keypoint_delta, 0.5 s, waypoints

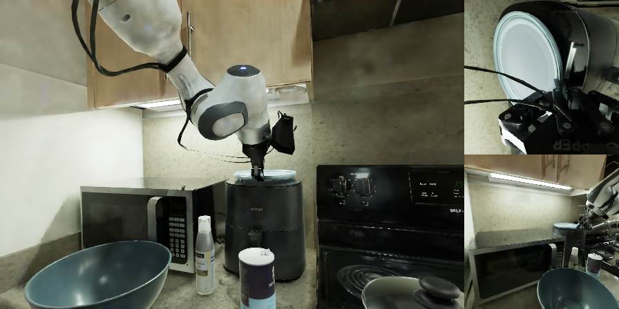R 86 76 696, 17 72 67, -17 69 -70, 10. Camera 391, 0 1 100, 100 2 0

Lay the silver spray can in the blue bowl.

R499494499504486516496516485
